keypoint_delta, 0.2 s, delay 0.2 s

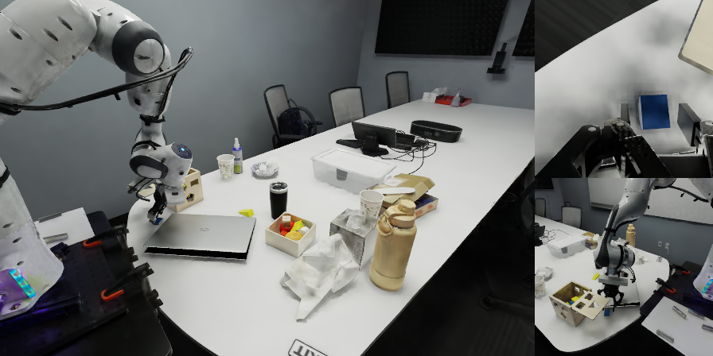R -436 598 893, -48 85 21, 22 -11 97, 49. Camera 639, -1 44 90, 100 1 0

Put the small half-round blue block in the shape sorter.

R497512505502503498505501506
